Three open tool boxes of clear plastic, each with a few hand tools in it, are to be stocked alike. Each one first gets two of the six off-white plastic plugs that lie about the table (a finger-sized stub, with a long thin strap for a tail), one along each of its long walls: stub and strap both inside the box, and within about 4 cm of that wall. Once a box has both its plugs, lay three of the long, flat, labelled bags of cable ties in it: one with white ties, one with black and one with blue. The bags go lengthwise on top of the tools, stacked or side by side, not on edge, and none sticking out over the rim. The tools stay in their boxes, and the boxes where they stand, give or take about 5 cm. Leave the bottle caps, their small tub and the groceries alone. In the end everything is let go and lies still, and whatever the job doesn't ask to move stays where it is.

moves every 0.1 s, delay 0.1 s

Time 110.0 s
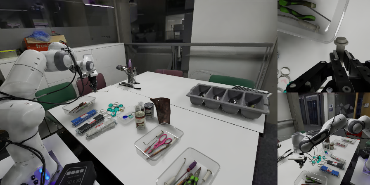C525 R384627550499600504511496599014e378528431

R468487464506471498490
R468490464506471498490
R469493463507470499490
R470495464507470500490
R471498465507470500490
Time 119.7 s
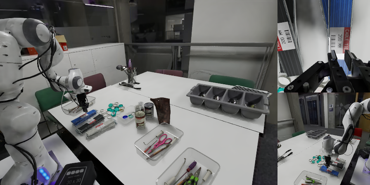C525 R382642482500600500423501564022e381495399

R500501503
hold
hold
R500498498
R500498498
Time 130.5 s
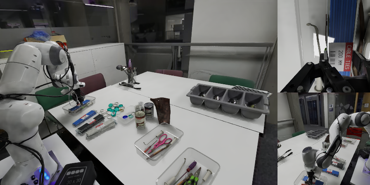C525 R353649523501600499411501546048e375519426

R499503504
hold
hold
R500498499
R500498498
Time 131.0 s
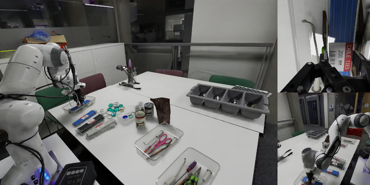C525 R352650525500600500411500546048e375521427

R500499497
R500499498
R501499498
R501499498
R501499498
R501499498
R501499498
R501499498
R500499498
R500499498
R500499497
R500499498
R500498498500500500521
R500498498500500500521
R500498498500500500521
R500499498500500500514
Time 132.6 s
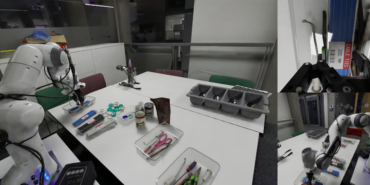C525 R352650525500600500411500546060e375520427

R500484498500500500505
R500470499
R505461490
R509458480
R514466467
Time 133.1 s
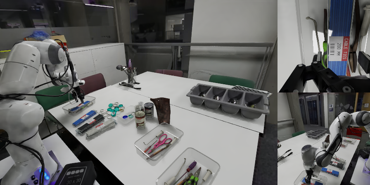C525 R354642525502600502411501546069e375516424

R518476458498501503500
R520485452498500503500
R521491451498499504500
R520495452500499504500
R519496454500499504500
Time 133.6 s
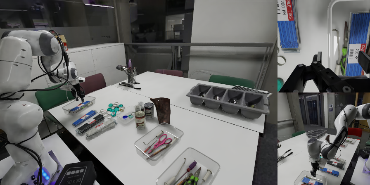C525 R362634511504600499412504547069e377505413

R518497455501499504500
R518498456501498504500
R518500456502498504500
R518502457502498504500
R517506460502499504500
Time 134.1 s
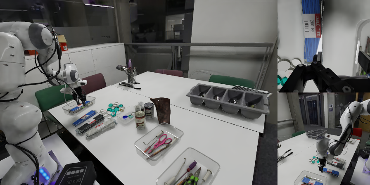C525 R372635494503600499412504547069e378497403

R514508466502499504500
R510507474502499503500
R506509483502498503500
R504510490502498503500
R503511495502498503500
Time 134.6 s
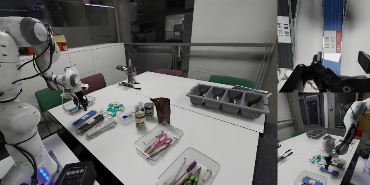C525 R378639481503600498412503547069e379494397

R503510498502499503500
R503510500502499503500
R502508503502498502500
R502508505501498502500
R501510507501498502500
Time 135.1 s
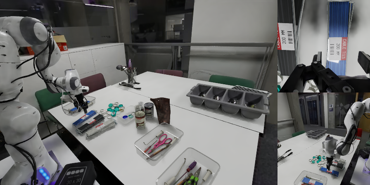C525 R379642477502600499412502548069e379494397

R501512508502498502500
R501513508502498502500
R500511509502498502500
R500509509501497502500
R500507510501497501500
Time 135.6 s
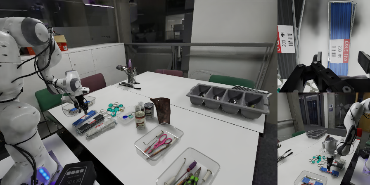C525 R379644477501600499412502548069e380494398

R500506510501497501500
R500505511502498501500
R500505511502498502500
R500505510
R501504508
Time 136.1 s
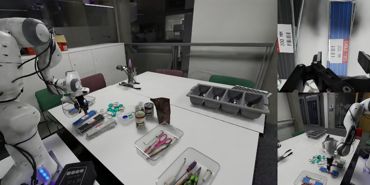C525 R379644477501600500412501547069e380495399

R501502506
R501501504
hold
hold
R498499499
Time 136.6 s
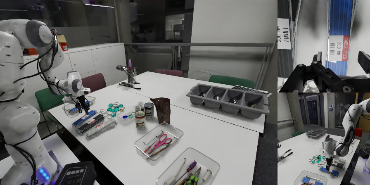C525 R380646479500600500411500546069e381496401

R497498499
R497498499
R498499499
R499499499
R500499498
R500499498
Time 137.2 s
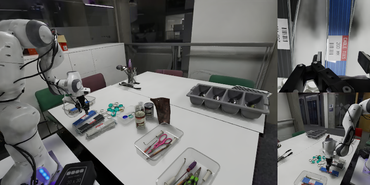C525 R379645479500600500411500546069e381496401

R500499498
R500499498
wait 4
R500502498
R499505498
R499507498
R499510499
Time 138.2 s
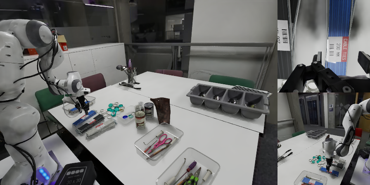C525 R379646479499600500411499546069e381496401

R499512500
R499514500
R499514501
R500515502
R501515503
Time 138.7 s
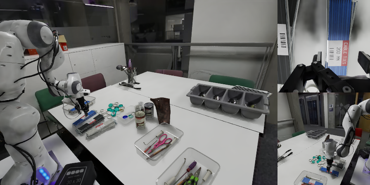C525 R378648478498600500411498546069e382497402

R501516503
R502516503
R501515504
R501512504
R501510505
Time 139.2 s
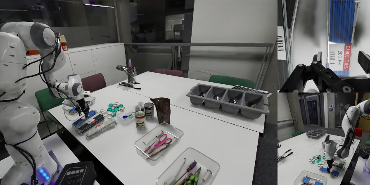C525 R378651477498600500411498546069e383498404

R502507505
R502506506
R502506506
R502506506
R501506505
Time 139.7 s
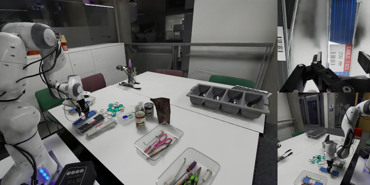C525 R378652477498600500411498546069e383498405

R500505505
R500503503
R500501502
hold
hold
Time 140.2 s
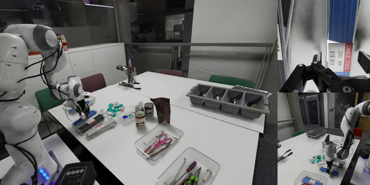C525 R378654479500600500411499546069e383500406

hold
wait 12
R500499499499499499460
R500499499499499499460
R500499499499500500460
R501499499499500500460
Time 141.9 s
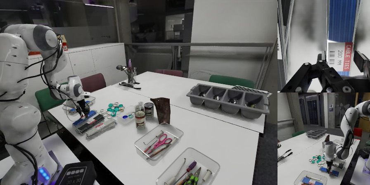C525 R378654479500600500411500546052e383500406

R501499499499500500460
R501499499499500500460
R501483498499500500460
R501467498
R502453492500501500490
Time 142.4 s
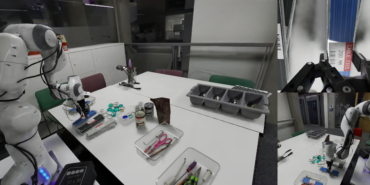C525 R378652478500600499411501546048e382499405

R504445485501502501490
R508449473
R511456464501501501490
R514465457501501501490
R515472454501501501490
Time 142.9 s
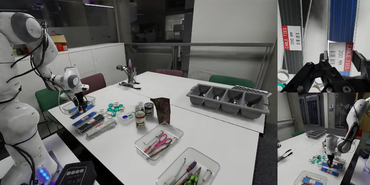C525 R381636473500600499413501549048e377490390

R517477452501501500490
R518480452501501500490
R519483452501502500490
R521485453
R523487454502502501490
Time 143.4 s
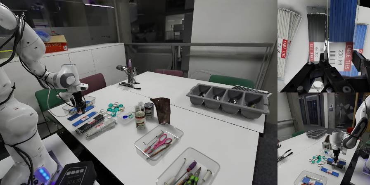C525 R387629457501600498414502551048e370485373

R525489455
R526490456502502501490
R527492457502502500490
R528493459503502500490
R529494460503502501490
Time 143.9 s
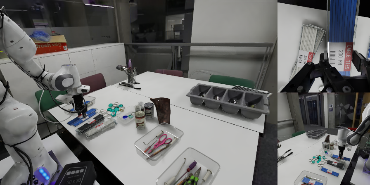C525 R396627440501600498416502554048e365484360

R530495461503502501490
R531496462502502501490
R533496464502502500490
R535496464502502500490
R538496465
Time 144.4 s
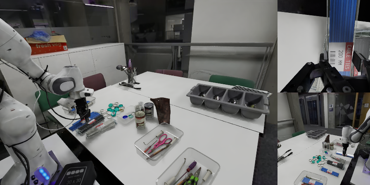C525 R406626425499600499418500558048e361485350

R540497466502501499490
R542497468501501499490
R542498469501502499490
R544498471
R545498472501502499490
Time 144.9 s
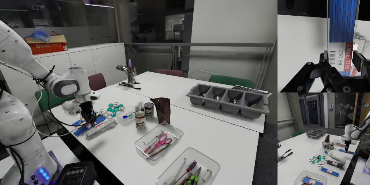C525 R420626413499600499421500561048e359485348

R548498474
R551499477500502499490
R554500480
R556502482500501499490
R558503484499501500490
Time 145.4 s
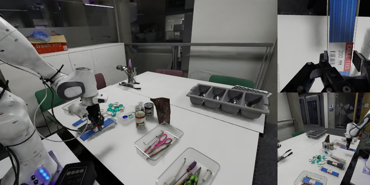C525 R434624403500600501423499564048e361485349

R560504485499501500490
R561505487499501499490
R562506488499501499490
R563506489499501499490
R564507490499501499490
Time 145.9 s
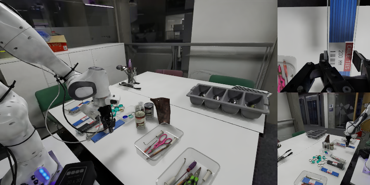C525 R451623398499600501426499567048e371484355

R564507492499501499490
R563508494499502500490
R563508497
R562508499500502500490
R562509501
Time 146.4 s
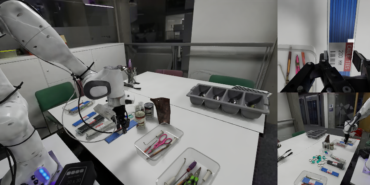C525 R470623395501600500428501570048e384485363

R562509501500502501490
R561510503
R562511503500501501490
R562513505501501501490
R562515506
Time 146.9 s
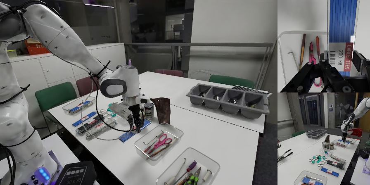C525 R488624396501600499431501572048e396489370

R561517507501501501490
R561519508
R560522510501501501490
R559525512
R552534512501501501490
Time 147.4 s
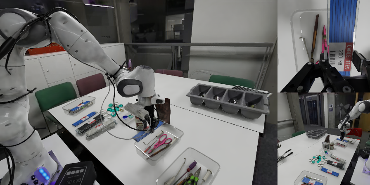C525 R506627397501600499432502574048e409496377

R546541512
R534548509
R524548506
R518543504
R516531504503500499490
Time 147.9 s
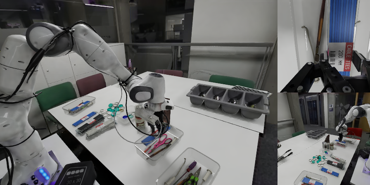C525 R515639400499600497433501575048e421505383

R515526504503500498490
R515522504503499498490
R514521503503499498490
R513518503503499498490
R513518503503499498490
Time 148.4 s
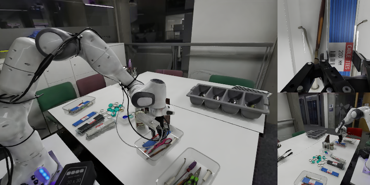C525 R516645400498600497434501575048e424509384

R513518503503499497490
R513517503503499497490
R512517502503499498490
R512517502503499498490
R512516502504499498490
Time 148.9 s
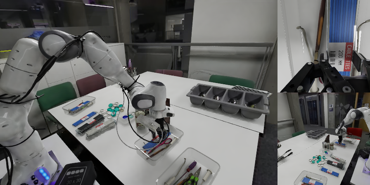C525 R516648400498600497434501575048e426511385

R512516502504500498490
R512514502503500498490
R512512502503499497490
R512511503503499497490
R512510503503499498490
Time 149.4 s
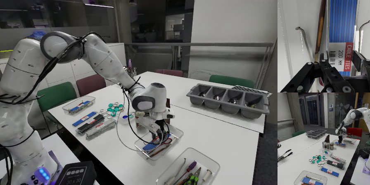C525 R516650400498600497434501575048e427512385

R511510503503499498490
R511510502503499498490
R510509501
R507507501
R504504501
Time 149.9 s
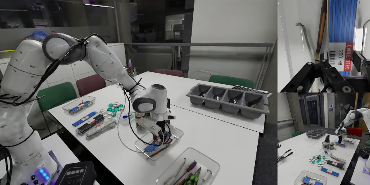C525 R518652400500600500433500574048e428513385

R502500502
R500498501
R499497501
R498498500
R498498499
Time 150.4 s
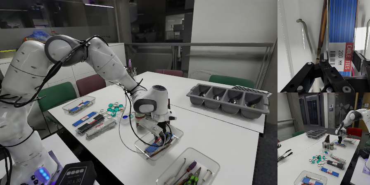C525 R520653401500600500433500574048e429514385

R498498499
R498498499
R498498499
R498498499
R498498499
R498498499
R498498499
R498498499
R497499499
R497499499
R497500499
R498500499
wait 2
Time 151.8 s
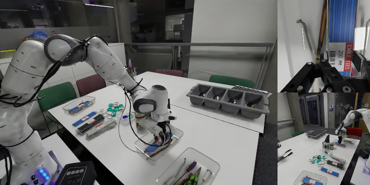C525 R519652401500600500433500574048e429514384

hold
hold
R500500500500500500521
R500500500500500500521
R500500500500500500521
R500500500500500500515
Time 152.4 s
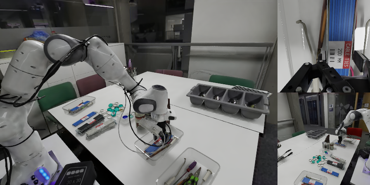C525 R519652401500600500433500574059e429513384

R499485500500500500505
R499469500
R491458502
R484452505
R470461510
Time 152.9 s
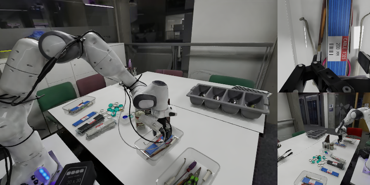C525 R519644401500600502433499574070e426510383

R460472513
R453483514497500500500
R451490514496500500500
R452493514497500499500
R455494514497500498500
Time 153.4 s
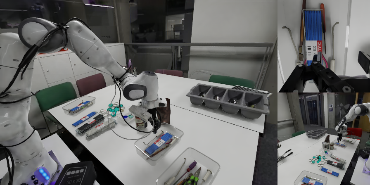C525 R505635408498600502432497574070e414500382

R456496514498500497500
R457496514498500497500
R457497515498500497500
R457497516498500497500
R458497517499500497500
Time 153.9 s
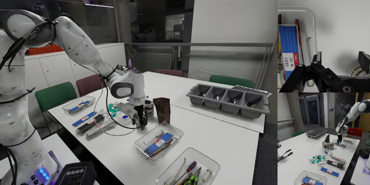C525 R488634414497600501432497573070e405494380

R458497518499500497500
R459497518499500496500
R459498518499500496500
R458498519499500496500
R458498519499500497500
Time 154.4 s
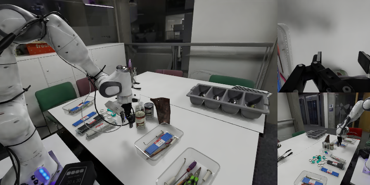C525 R470634421497600500431498572070e397490379

R459497519500500497500
R460497519500500496500
R460497519500500496500
R460498520500500496500
R460499520500500497500
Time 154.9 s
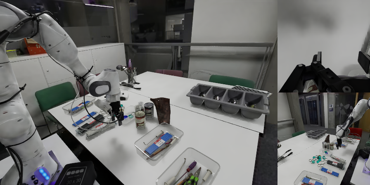C525 R453634428497600500430498571070e390488376

R460500521500500497500
R460501521500500497500
R461502521500501496500
R462504520500501496500
R466505519501500496500
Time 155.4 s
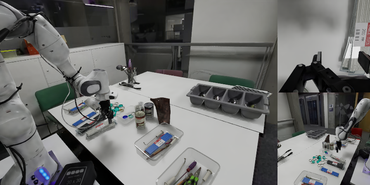C525 R436635435497600499430499571070e384486376

R474505516501500497500
R481506514501500497500
R486507512
R488508512
R490508511
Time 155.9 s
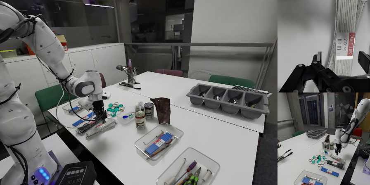C525 R426637439498600499429499571070e382486376

R492508511
R496508510
R498510510
R499512510
R499513510
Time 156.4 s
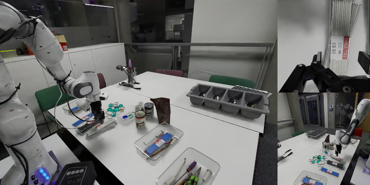C525 R422638440498600500429499571070e381486377

R498514510
R499511510
R500509509
R502506509
R502505509
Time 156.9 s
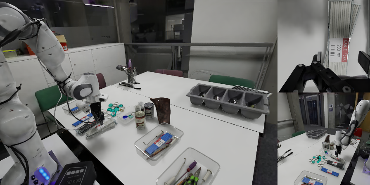C525 R421641440498600499429499571070e383487379

R502505509
R502505509
R502505508
R502504506
R502502505
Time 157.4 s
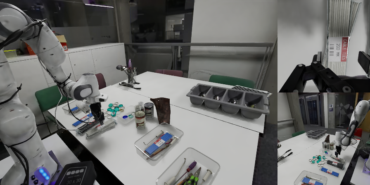C525 R421642441500600500429500571070e383487380

R502500503
R501499502
hold
hold
hold
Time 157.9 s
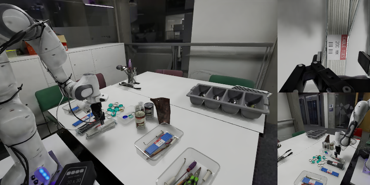C525 R422642443500600500430500571070e384488382

hold
R499502498
R498505497
R498508497
R498510497
R498511497
R498512497
R498511497
R498511497
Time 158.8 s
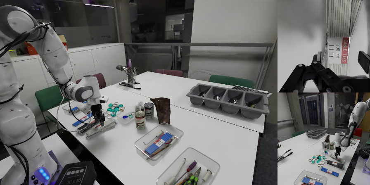C525 R422645442500600500429500571070e386489384

R498510498
R499511498
R499511498
R499511498
R500508499
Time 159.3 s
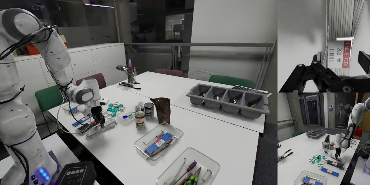C525 R421649442500600500429500571070e388490387

R500506499
R501503500
hold
hold
hold
hold
